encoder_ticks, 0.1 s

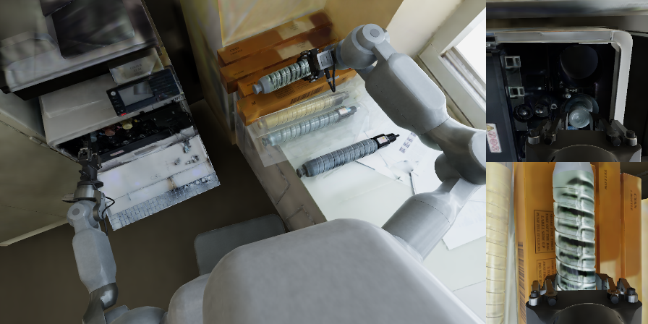R joints 35 25 -59 83 2 -8 -64, 659 -357 129, 53 14 -83, 82 17 55, 58. L joints 57 -55 -37 -78 -120 19 3, 647 448 15, 100 -10 0, 0 0 100, 34. Camera 113 3 839, 34 -9 -94, -26 -97 0
2446,2333,1378,2995,2069,1956,1315,58,2692,1427,1631,1164,677,2268,2087,34

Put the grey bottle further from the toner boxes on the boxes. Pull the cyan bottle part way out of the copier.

2462,2422,1372,2897,2067,1966,1269,17,2693,1427,1631,1164,677,2268,2087,0
